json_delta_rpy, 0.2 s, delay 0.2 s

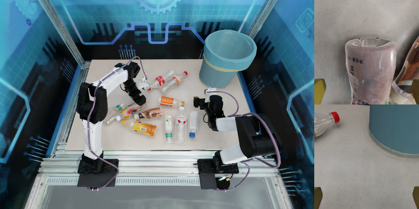R 376 -284 85, 89 -4 -45, -1 -100 8, 93. L 373 124 74, -8 -19 -98, -77 -61 18, 90. Camera -116 0 852, 50 0 -86, 0 -100 -1

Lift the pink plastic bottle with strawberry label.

{"left": {"position": {"x": -2.0, "y": -0.9, "z": -7.2}, "rotation": {"roll": 0.6, "pitch": 0.8, "yaw": -0.1}}}
